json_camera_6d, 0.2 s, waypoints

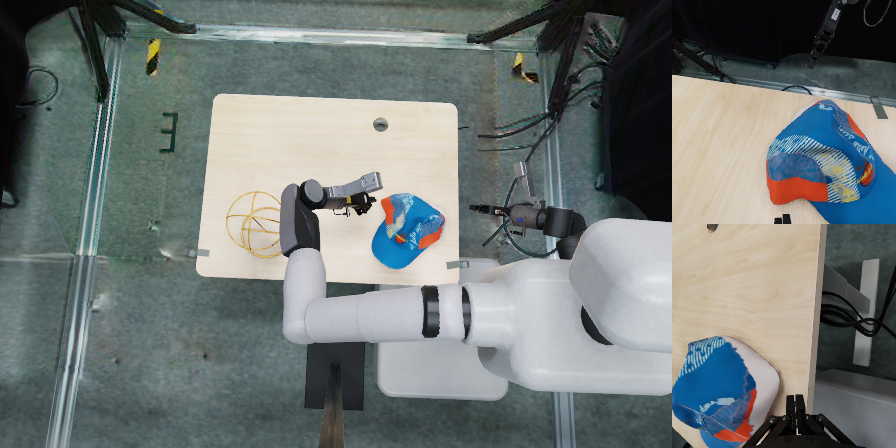R 406 -49 1296, -58 -15 80, 80 9 60, 0. L 105 -70 1264, 69 -1 73, 20 97 -17, 0. Camera 1330, 0 -20 -98
{"right": {"position": [0.406, -0.049, 1.296], "rotation": [0.160, -0.985, -0.064, 0.797, 0.091, 0.597], "gripper": 0.000}, "left": {"position": [0.105, -0.070, 1.264], "rotation": [0.698, -0.258, -0.668, 0.196, 0.966, -0.168], "gripper": 0.000}}

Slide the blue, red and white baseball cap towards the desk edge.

{"right": {"position": [0.382, -0.017, 1.304], "rotation": [0.162, -0.986, 0.024, 0.761, 0.140, 0.634], "gripper": 0.000}, "left": {"position": [0.113, -0.043, 1.286], "rotation": [0.714, -0.212, -0.668, 0.117, 0.976, -0.185], "gripper": 0.000}}
